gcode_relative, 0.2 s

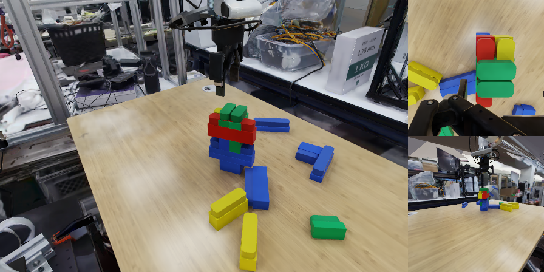R 596 61 247, 0 3 -100, 86 50 1, 88. Camera 233 -405 494, 43 71 -55, 83 -55 -6

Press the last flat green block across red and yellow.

G91 G1 X0.8 Y-0.1 Z0.1
